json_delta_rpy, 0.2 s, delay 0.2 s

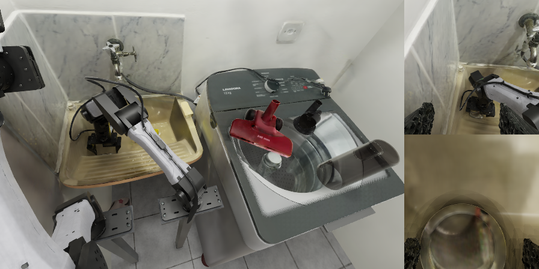R 368 150 49, -16 11 -98, -5 -99 -11, 85. L 209 181 581, 88 8 -47, 9 -100 0, 54. Camera -185 -32 820, 57 -29 -77, -29 -95 14

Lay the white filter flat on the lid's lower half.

{"right": {"position": {"x": 0.0, "y": -0.1, "z": 0.2}, "grip": 0.92}, "left": {"grip": 0.59}}
